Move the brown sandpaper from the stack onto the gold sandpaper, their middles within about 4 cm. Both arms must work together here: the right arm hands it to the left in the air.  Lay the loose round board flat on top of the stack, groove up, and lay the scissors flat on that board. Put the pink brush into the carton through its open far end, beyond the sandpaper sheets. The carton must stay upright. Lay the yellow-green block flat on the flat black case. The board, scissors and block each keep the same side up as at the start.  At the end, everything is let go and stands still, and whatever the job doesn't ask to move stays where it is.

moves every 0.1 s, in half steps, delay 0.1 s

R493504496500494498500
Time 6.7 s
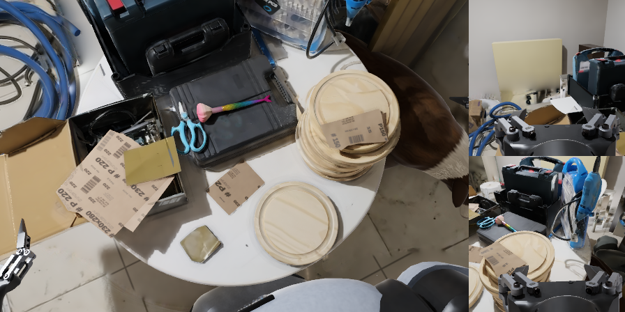C571 R615677352434559546556498582090e652650231 L402676283481525595598500519090e459685138

R483506494499488496500
R470514488498480493500e514452516
R463518484498474493500e517440521
R460524479494470490500
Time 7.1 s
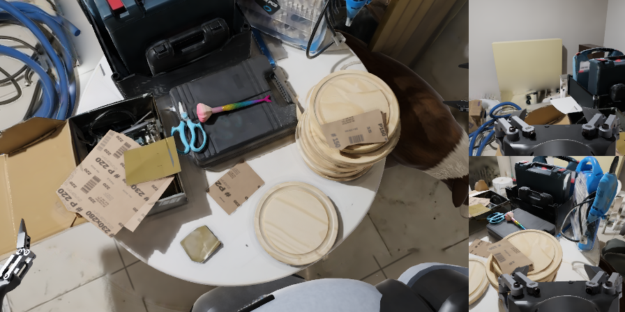C571 R610679350431561539547497588090e653645234 L402676283481525595598500519090e459685138

R454522478497468489500
R450524479497466489500
R448524476497464489500e508446548
R450524479497464489500e508440550
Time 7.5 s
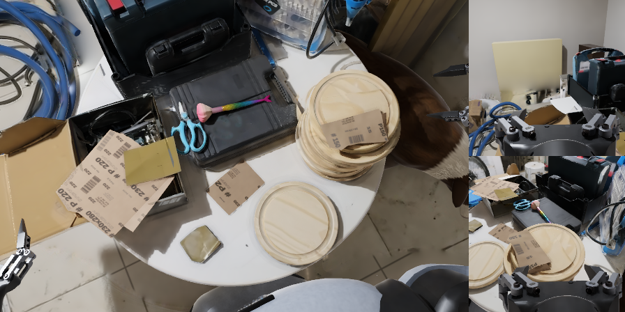C571 R601683346429567521524496597090e655638242 L402676283481525595598500519090e459685138

R453526475495466488500
R452522477497468489500
R457518481498470491500
R467514483498478493500e496472538
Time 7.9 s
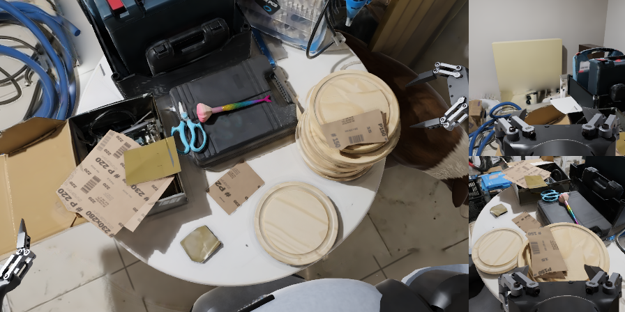C571 R591688342431573502500497600090e655630252 L402676283481525595598500519090e459685138

R476512488497482495500e496470530
R480510491499484496500
R481508493499488496500
R485506492499490496500
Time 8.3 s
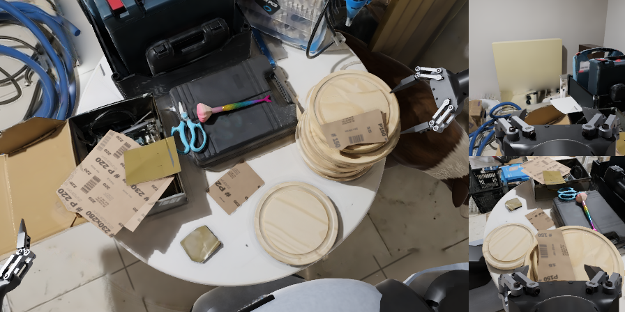C571 R586690339434575493487498599090e655627258 L402676283481525595598500519090e459685138

R487504493499490498500
R489504495499492498500
R489504495500492498500
R489504495500492498500
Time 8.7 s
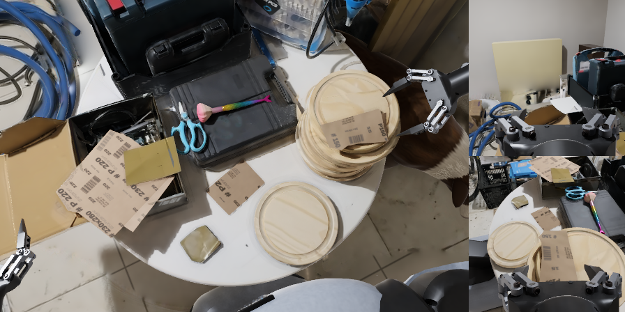C571 R584691338436576488481499598090e654626261 L402676283481525595598500519090e459685138

R489504495499492498500
R493502496
hold
hold
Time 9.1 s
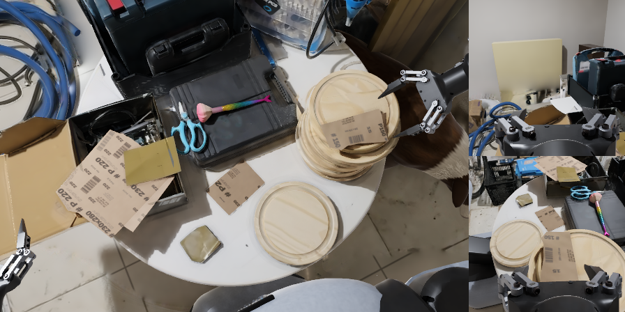C571 R582692338438577486477500597090e654624264 L402676283481525595598500519090e459685138

hold
R496510501
R491522502
R485538500
R484544498
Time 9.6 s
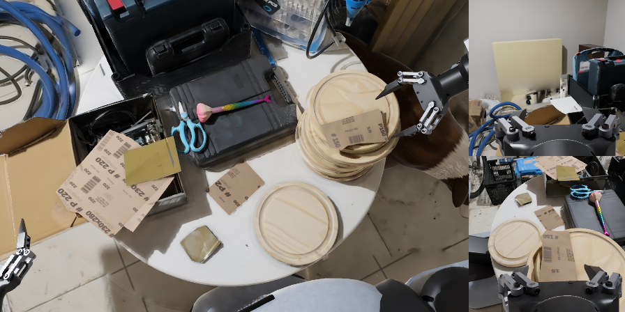C571 R581695338438577486477499597090e654624264 L402676283481525595598500519090e459685138

R489530495
R493526496
R492528500
R492528498
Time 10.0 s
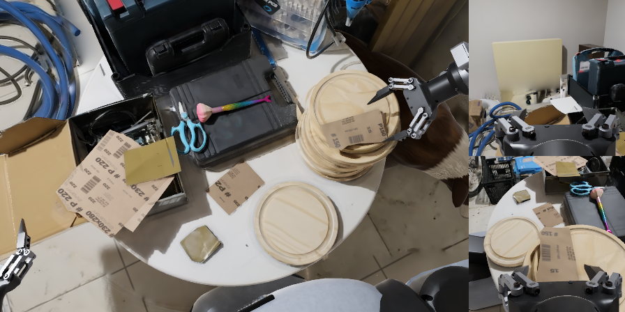C571 R579701338438577486477500597090e653624266 L402676283481525595598500519090e459685138

R494522499
R496518499e500510500
R498516500e500510498
R496512501
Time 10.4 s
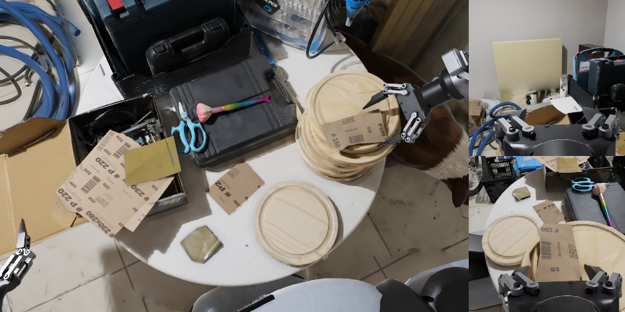C571 R578705338438577485477500597090e653625267 L402676283481525595598500519090e459685138

R498512501
R500512502
R500514500
R500510500500502500460
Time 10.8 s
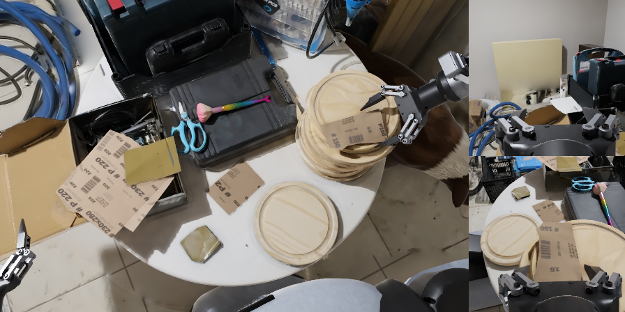C571 R577707338438577486477500597090e653625268 L402676283481525595598500519090e459685138

R502504500500502500460
R500502498500500500460
R500502498500500500460
R500502498500500500460
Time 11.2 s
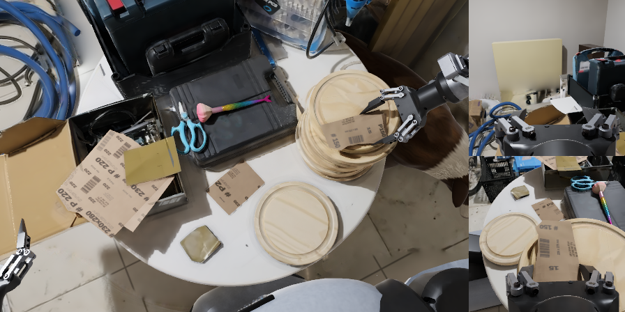C571 R577708338438577486478500597075e653625268 L402676283481525595598500519090e459685138

R500502500500500500460
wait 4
R500494500 L513502507498506501500
R500486500 L525504517495512503500
R500470500 L542508529493520504500e430454482
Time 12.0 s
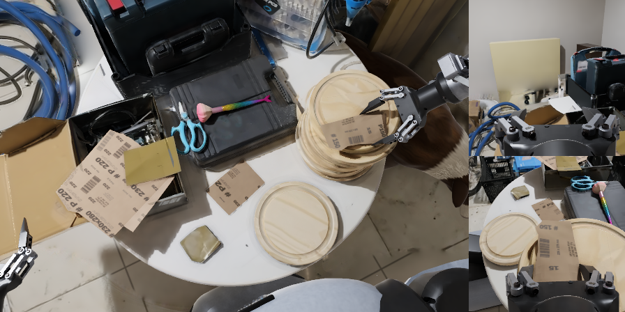C571 R577707338438577486478500597075e653625268 L403676284484526595599501516090e456684138

R500458502 L555510537490526506500e407438482
R491460504 L560516538488530507500
R483466504 L560514538488530507500
R483474504 L544508530492522506500e421448509
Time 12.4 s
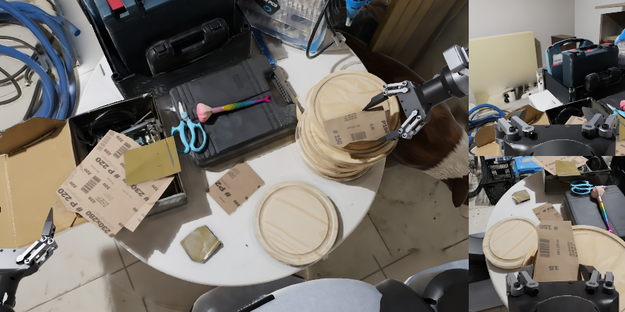C571 R577701338438577486478500598075e653626267 L414678292500533595600506497090e440674137

R470480505 L546506530493522504500e415436511
R458484504 L555516535488528505500
R462486503 L544510530492522506500
R455492505 L544508530492522506500
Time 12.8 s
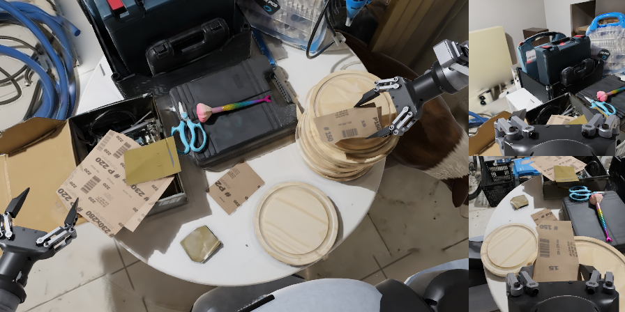C571 R571699338438577486478500598075e653626269 L425679298515539591597509480090e422663142

R442496508 L555510535490526506500e405412550
R450496502 L542506529492522506500e416408545
R452496500 L543514527490522508500
R443498504 L553512536490526506500
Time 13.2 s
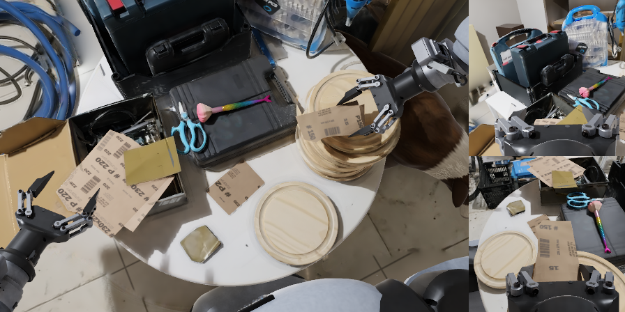C571 R562698339438577486478500597075e651626273 L433680304527544586593512465090e408651149

R450496502 L540510529492522506500
R452496502 L535516525490520508500
R445498505 L550518531487526509500
R452498500 L541524525487524511500e491362626
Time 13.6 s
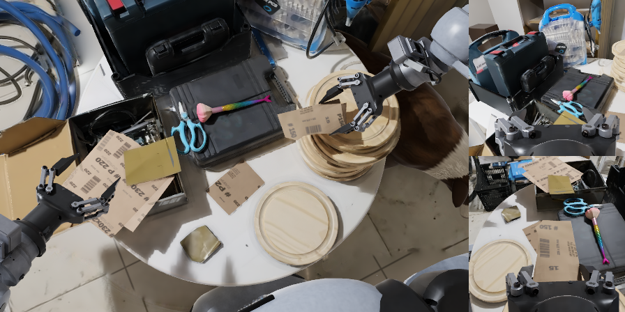C571 R551699340438577486478500598075e649626279 L445681311541549577584512448090e394614170

R452498502 L546518528490524506500
R443498504 L551514534488526505500
R452496500 L543508532492522506500
R454498501 L541508533494522507500
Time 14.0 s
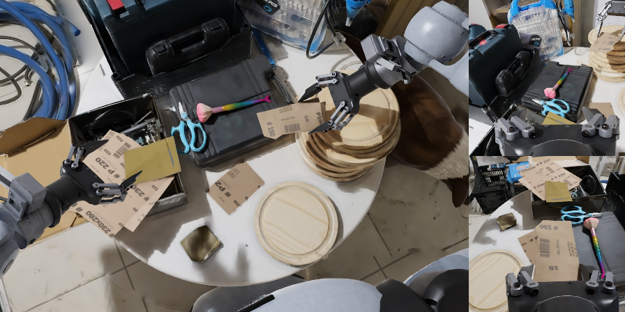C571 R541699341438577486478500598075e646625286 L455684317551557564573511432090e394593195

R445498505 L551510536490526508500
R451498500 L543504534492522506500
R452500500 L543506534493522504500e517490579
R445500505500498500490 L550510538490526506500e524494591
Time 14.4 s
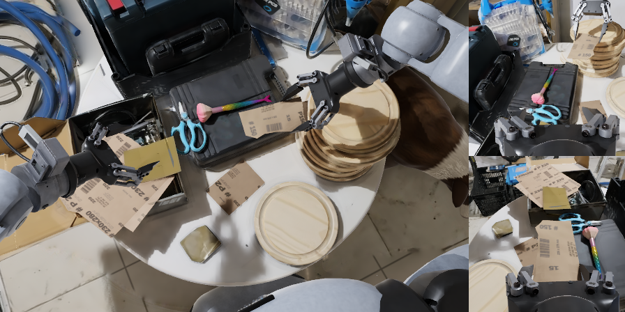C571 R531699342438577486478500598075e642625292 L464685323558563551560510420090e397587213

R454498501 L542506536494520507500
R453498505 L542506536494520507500
R449498507 L547510533490524506500
R451496504 L542506536493522504500
